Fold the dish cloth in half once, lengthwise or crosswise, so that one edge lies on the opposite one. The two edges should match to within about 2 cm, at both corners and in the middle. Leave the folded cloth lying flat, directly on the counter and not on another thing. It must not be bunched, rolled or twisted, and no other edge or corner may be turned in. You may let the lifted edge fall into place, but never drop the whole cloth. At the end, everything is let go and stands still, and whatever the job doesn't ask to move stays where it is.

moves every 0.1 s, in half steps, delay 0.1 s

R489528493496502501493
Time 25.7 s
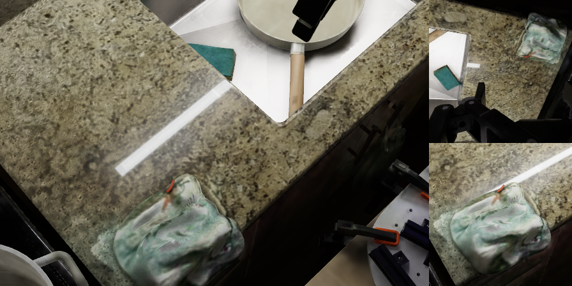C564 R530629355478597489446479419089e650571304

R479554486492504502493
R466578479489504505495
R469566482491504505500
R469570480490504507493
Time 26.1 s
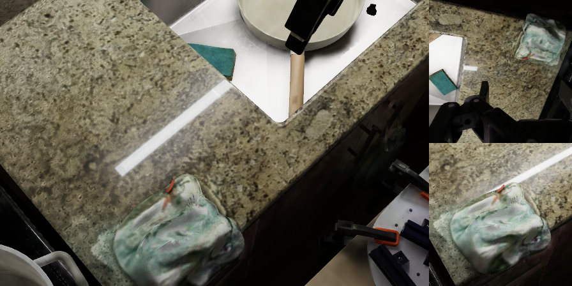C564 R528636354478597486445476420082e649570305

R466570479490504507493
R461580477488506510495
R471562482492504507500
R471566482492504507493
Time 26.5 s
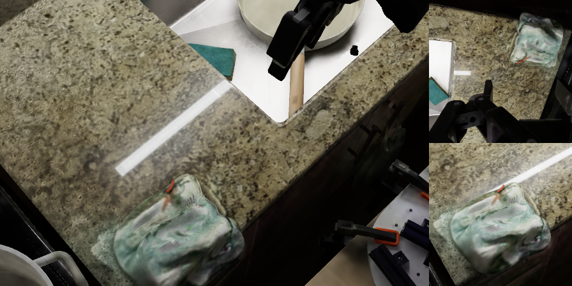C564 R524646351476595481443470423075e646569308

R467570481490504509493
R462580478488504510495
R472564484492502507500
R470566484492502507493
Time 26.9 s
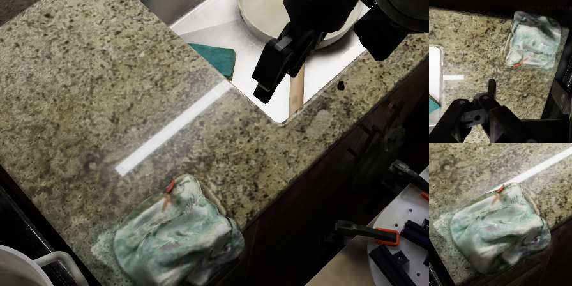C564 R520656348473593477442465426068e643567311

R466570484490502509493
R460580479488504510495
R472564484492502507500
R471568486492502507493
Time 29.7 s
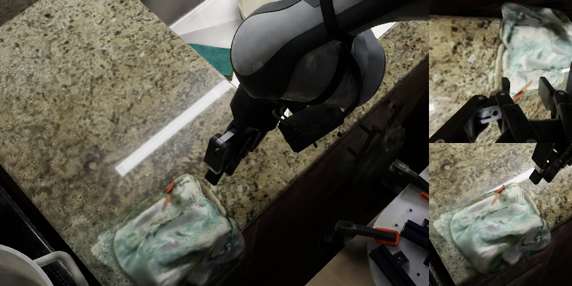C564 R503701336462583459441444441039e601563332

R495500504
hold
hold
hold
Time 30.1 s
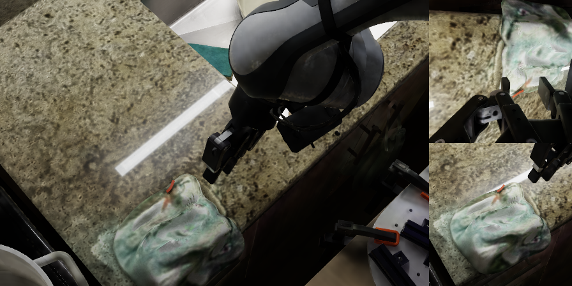C564 R502701337461583460442444441039e600563332

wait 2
R489518491498500501494
R480536483498500501494
R475550481
R475554481501498497500
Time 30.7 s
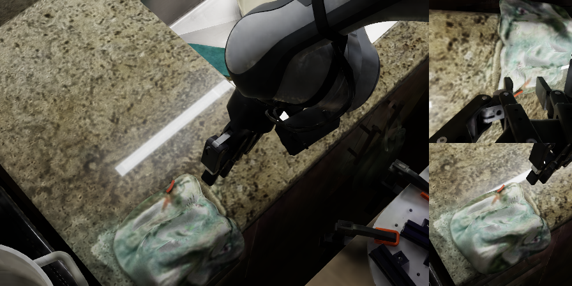C564 R501703336460582460442443442033e598564332

R476548484
R479534488
R484528490
R487526493
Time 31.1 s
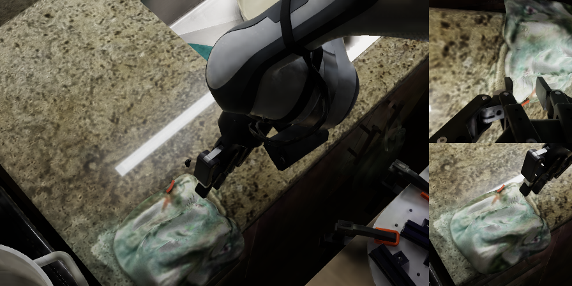C564 R498709334461583460442444441033e590566334

R491526492
R491526492
R494528494
R494528495
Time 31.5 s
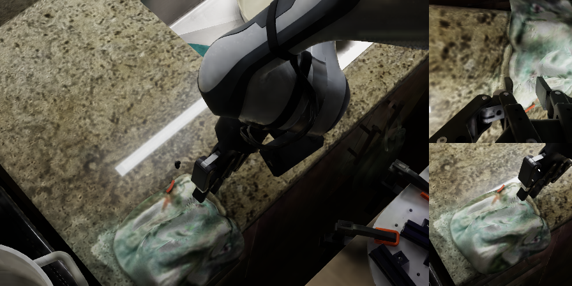C564 R497713333461583460442444441033e586568334

R494522495
R494514495500498500466
R501514496500498500466
R501512496500498500470
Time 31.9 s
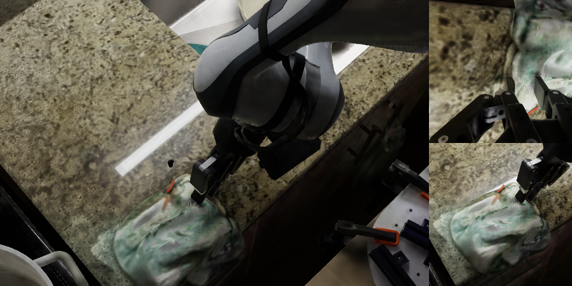C564 R496715333460583460442444441025e584569335

R501508496500500500480
R501506496500500500490
R501504497499500498490
R501504497499500498490
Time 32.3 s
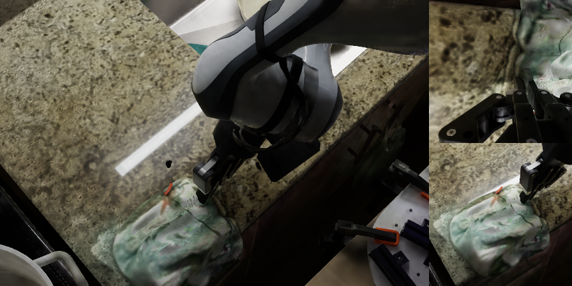C564 R496716333460583460443444441009e583569335

hold
hold
hold
hold
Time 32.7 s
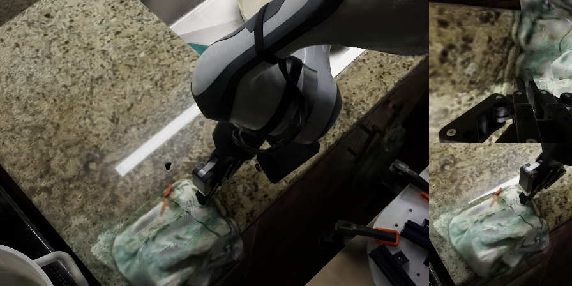C564 R496716332461583460443444441009e583569335

hold
R503504501
R503504501
R503506501
R500500500
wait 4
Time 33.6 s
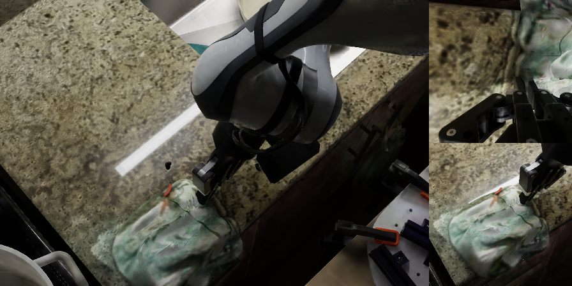C564 R496716332461583460442444441009e583569335

hold
hold
hold
R500460506508494493491
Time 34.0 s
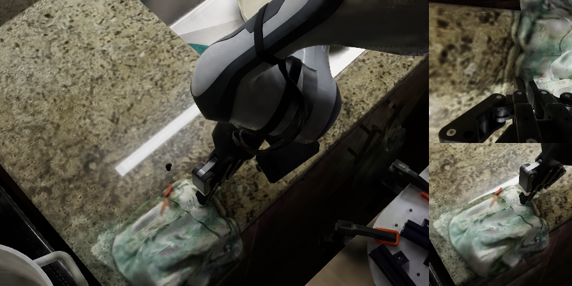C564 R496716332461583460442444441009e584569335

R498418513517490486491
R497382516524488482491
R495384510520494490491
R500368508522494489491
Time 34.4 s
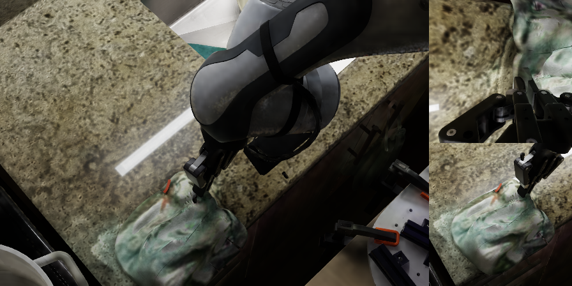C564 R494708335472590466441456432009e588567334

R513402502514496491491
R516398491518496484491
R510390480523496478491
R491406459528498475491
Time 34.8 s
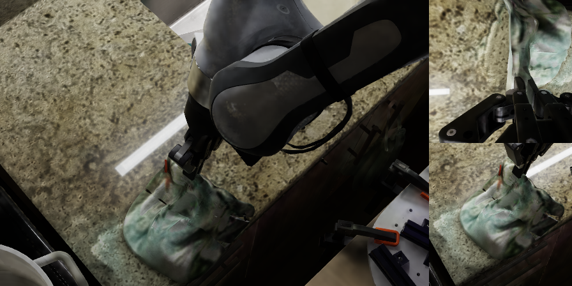C564 R493697336478594475441467426009e596564331

R472422437530500474491
R473450441523502478491
R469488441521502479491
R464518446522502476491
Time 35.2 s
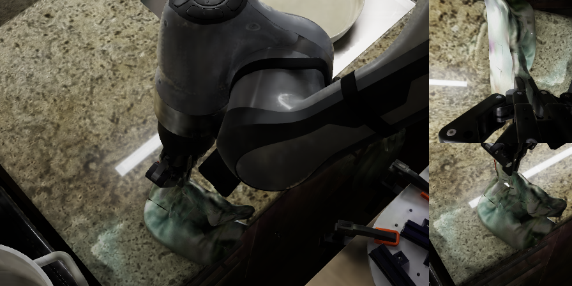C564 R489686329489599490439486422009e598564329

R461532449520502477491
R459544450520502477491
R463546457518502478491
R471542467517502480491
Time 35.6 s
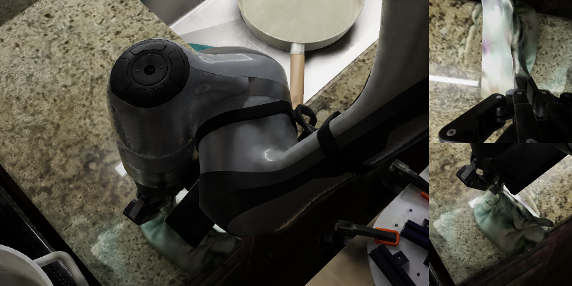C564 R484692321499600502438501421009e588567329

R477532474514502483491
R484524482512500486491
R490516488511500488491
R496510493511500488491
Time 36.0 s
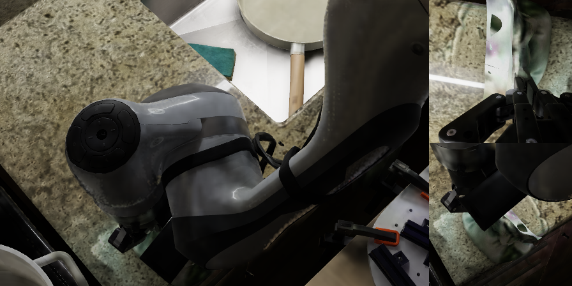C564 R479699317505600508438510422009e578572329

R501512496509502489491
R504514499509502489491
R506518500509502489491
R508522500509500489491
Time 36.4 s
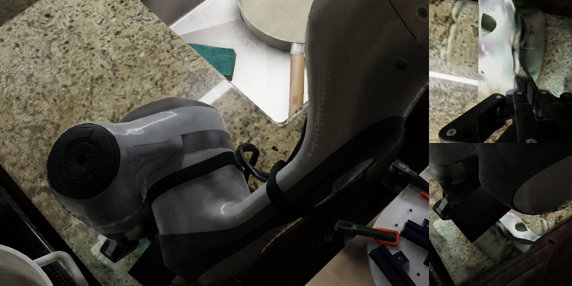C564 R477700315507599512438514422009e574574329

R511522503507500489491
R514516504505500490491
R515510508503502491491
R515504508504502492491
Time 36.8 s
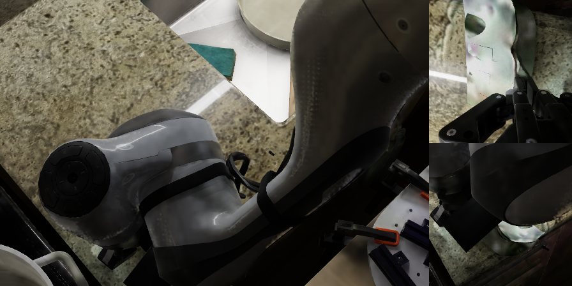C564 R477703314509599514439516423009e572576328

R515502508504500492491
R515502508504500492491
R515502508504500492491
R515502508504500492491
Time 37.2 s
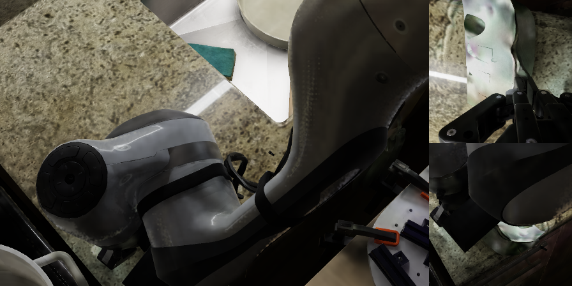C564 R477703314509599514439517423009e571576328

R513502507503500495491
R513502507
R509500503
R509500501
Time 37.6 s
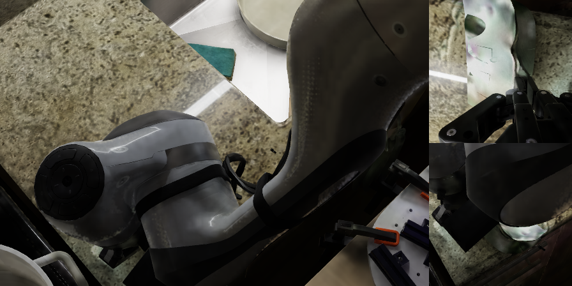C564 R477703315511598516439519423009e571576328

R506500500
R506500500
R503498495499500498517
R497494490499500498517
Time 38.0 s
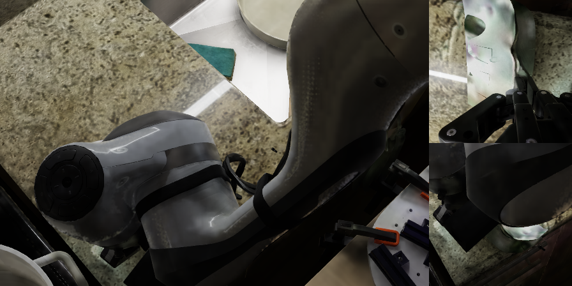C564 R478703315511598516439520423009e571576328

R496474489493500504522
R489452487487500511512
R494408495476500518512
R501372504469500527508
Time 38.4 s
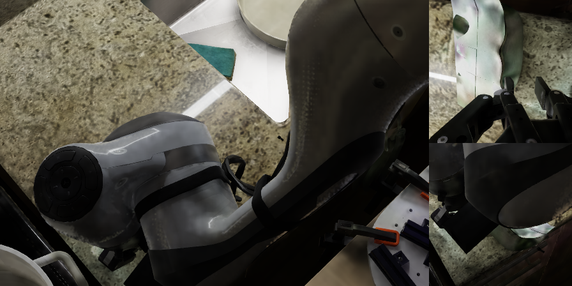C564 R478703314512598514439518423033e572575328

R520344525465498530515
R540332540466498534509
R543372531477498526506
R537418518487498519500
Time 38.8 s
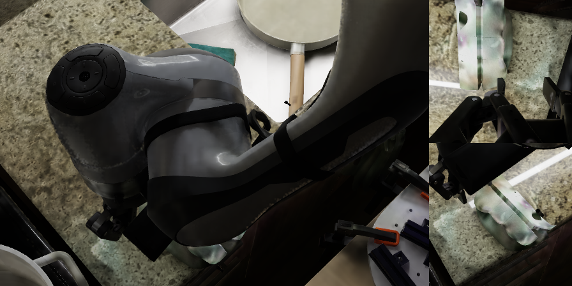C564 R477684317502600497437499422049e584569329

R528462502495498512500
R516486491497498509500
R508494491496498508500
R502490493497498509500
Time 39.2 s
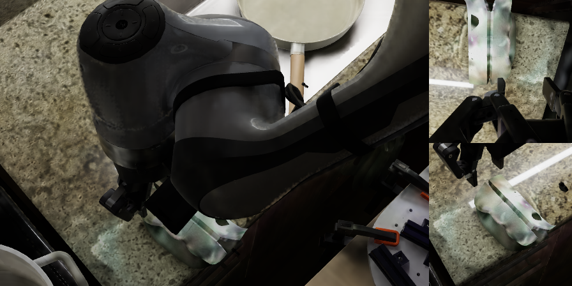C564 R481678319498600495437495422049e593565329

R503486497498498507500
R504486501
R504488501
R503494501
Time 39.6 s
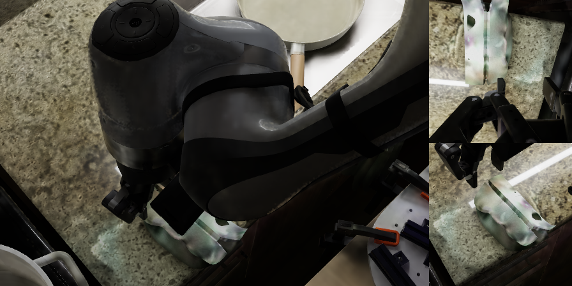C564 R481677318495600494438492422049e594565328

hold
hold
R496504499
R496504499
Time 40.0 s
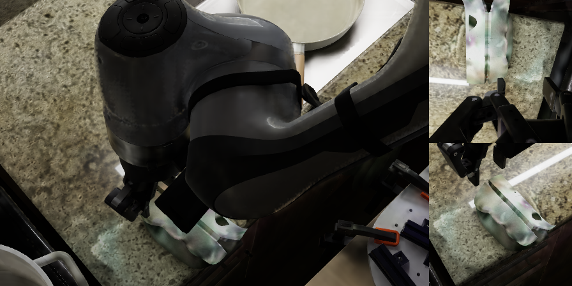C564 R482676319495600494438492422049e596564328

R496502499
R496502499
R496502499
R496502499
R496502499
R496502499
R496502499
R496500499
R496498499
R496498499
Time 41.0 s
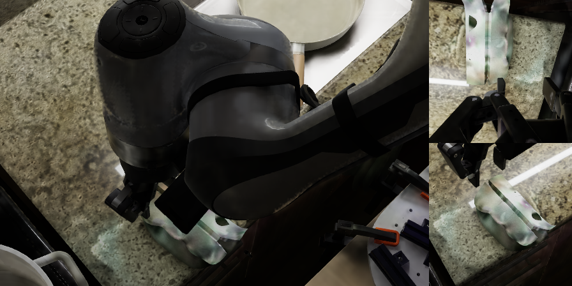C564 R482677319495600494438492422049e595564328

hold
hold
hold
hold
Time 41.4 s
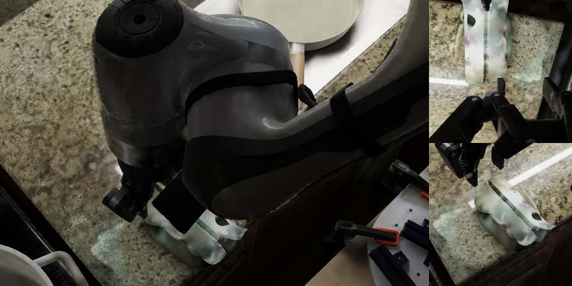C564 R481677319495600494438492422049e595564328

hold
hold
hold
hold
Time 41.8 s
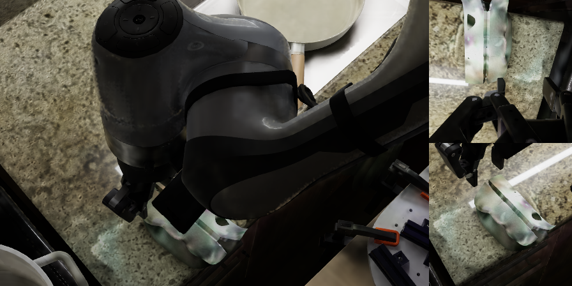C564 R481677319495600494438492422049e595564328

hold
hold
hold
hold
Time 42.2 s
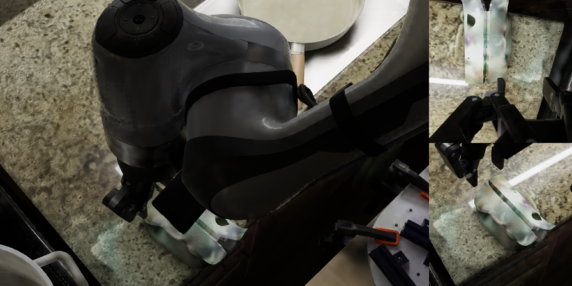C564 R481677319495600494438492422049e595564328

hold
hold
hold
hold
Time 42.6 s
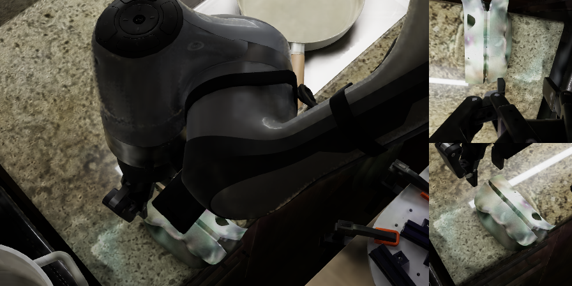C564 R481677319495600494438492422049e595564328

done
